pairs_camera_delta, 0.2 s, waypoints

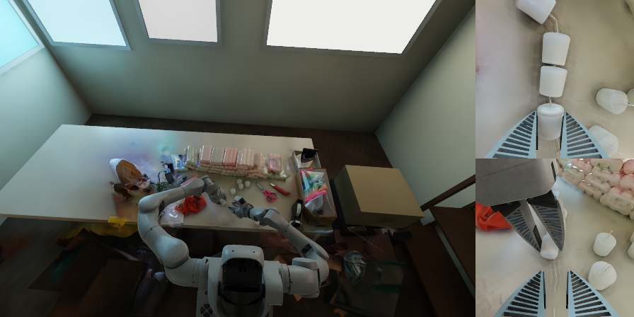R -43 327 1367, -52 4 85, 70 -54 46, 32. L -111 303 1415, 19 48 86, 77 -62 17, 35. Camera 1327, 3 -63 -78

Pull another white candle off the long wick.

R: position x=+0 y=+0 z=+0 rotation rx=+0.0 ry=+0.0 rz=+0.1 grip=+2 | L: position x=+6 y=+0 z=-5 rotation rx=+0.3 ry=-4.9 rz=-6.0 grip=-6
